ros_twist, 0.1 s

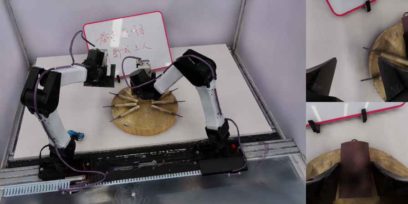R 384 -41 63, 92 -4 -38, -4 -100 1, 66. L 356 147 129, 73 -17 -66, -22 -98 0, 84. Camera -739 62 1041, 72 -10 -69, -13 -99 0

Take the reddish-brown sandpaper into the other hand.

right_twist: {linear: {x: 0.003, y: 0.004, z: 0.027}, angular: {x: 0.00, y: 0.00, z: 0.00}}
right_gripper: {position: 0.065}
left_twist: {linear: {x: 0.000, y: 0.000, z: 0.000}, angular: {x: 0.00, y: 0.00, z: 0.00}}
left_gripper: {position: 0.085}
